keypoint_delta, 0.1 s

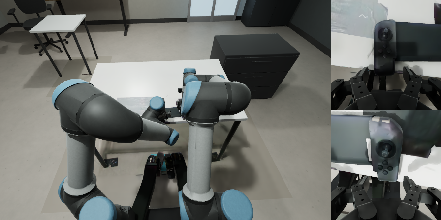R 134 851 727, -4 91 -42, 98 12 18, 62. L -35 853 679, 4 92 38, 98 -12 17, 62. Camera 894, -1 75 66, 100 1 0

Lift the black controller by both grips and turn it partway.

R500514493508502502490500498 L499512507490501499512499502
